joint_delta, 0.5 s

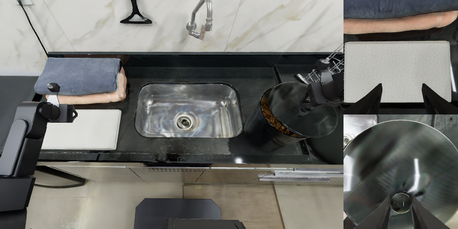R joints -92 69 97 -96 -93 -24 73, 455 -412 428, 20 1 -98, 6 -100 0, 29. L joints 20 -51 -8 88 51 4 -77, 454 468 315, 42 1 -91, 1 -100 0, 59. Camera 132 35 931, 47 2 -88, 2 -100 -1

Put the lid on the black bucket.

R495487498484500489502471
